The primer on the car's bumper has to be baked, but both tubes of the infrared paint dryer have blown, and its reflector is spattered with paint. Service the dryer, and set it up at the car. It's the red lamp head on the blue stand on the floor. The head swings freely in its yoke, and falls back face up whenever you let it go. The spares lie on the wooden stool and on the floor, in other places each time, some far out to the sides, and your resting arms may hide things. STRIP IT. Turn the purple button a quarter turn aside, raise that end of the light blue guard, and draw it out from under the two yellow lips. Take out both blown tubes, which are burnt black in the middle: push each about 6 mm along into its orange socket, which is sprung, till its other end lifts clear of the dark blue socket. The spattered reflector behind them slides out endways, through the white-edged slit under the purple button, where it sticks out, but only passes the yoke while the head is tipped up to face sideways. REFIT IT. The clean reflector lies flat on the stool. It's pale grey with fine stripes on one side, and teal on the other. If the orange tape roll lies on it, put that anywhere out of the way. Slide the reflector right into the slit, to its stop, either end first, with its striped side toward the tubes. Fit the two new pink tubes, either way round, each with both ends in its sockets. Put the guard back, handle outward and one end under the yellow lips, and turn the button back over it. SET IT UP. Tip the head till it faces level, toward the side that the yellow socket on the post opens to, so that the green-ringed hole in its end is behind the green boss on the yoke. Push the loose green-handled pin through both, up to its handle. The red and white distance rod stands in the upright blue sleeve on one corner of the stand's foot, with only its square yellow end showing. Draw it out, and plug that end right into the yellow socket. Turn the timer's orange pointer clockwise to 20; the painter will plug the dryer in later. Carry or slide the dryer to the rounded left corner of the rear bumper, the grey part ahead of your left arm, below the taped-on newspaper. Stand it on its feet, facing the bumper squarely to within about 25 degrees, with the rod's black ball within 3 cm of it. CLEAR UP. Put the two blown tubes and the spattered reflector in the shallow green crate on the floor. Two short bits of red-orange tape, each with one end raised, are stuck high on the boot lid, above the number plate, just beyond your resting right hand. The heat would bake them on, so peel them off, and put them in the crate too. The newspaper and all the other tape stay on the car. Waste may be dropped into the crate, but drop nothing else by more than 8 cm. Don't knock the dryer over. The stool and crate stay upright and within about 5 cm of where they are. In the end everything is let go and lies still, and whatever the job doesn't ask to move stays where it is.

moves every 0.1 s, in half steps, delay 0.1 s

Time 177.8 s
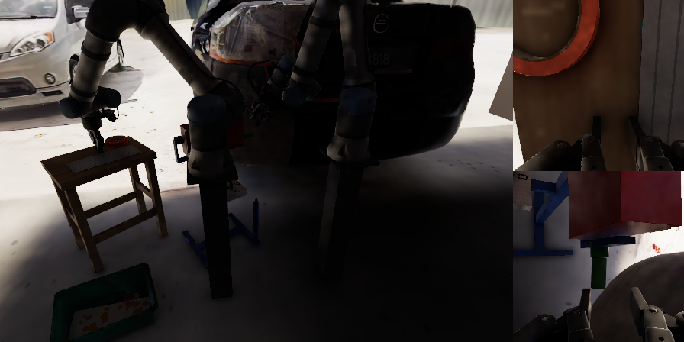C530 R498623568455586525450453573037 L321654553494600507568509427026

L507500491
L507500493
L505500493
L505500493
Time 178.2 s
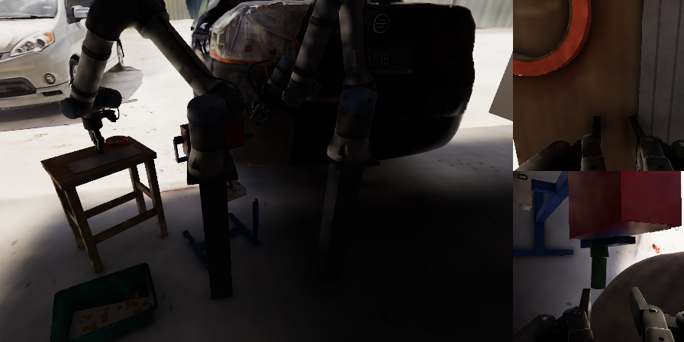C530 R498623568455586525450453573037 L322654552494600507568509427026

L505500493
L505500493
L505500493
L504500496
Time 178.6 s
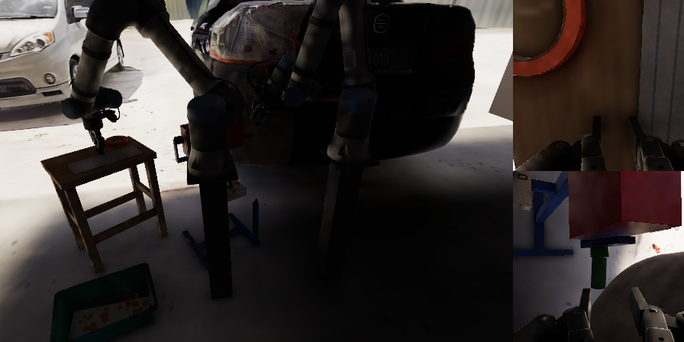C530 R498623568455586525450453573037 L323654551494600507568509427026

L504500496
L505500495
L505500495
L505500495
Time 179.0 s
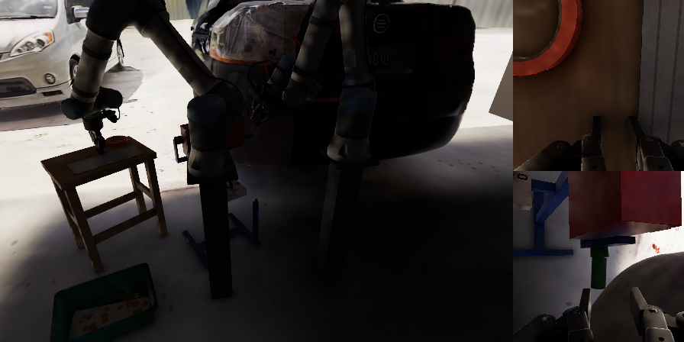C530 R498623568455586525450453573037 L323654551494600507568509427026

L505500495
L505500493
L505500493
L504500496
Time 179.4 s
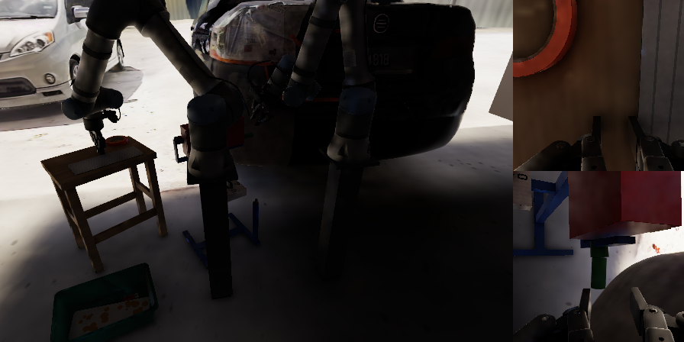C530 R498623568455586525450453573037 L324654550494600507568509427026

hold
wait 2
L505500493
L511500489
L514500484
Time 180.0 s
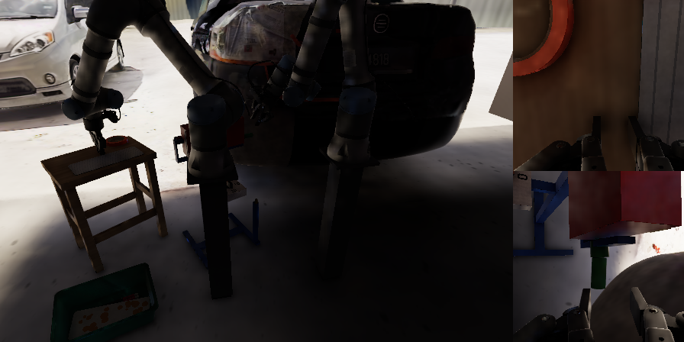C530 R498623568455586525450453573037 L325654549494600507568509427026

L514500486
L512500484
L513500486
L512500484
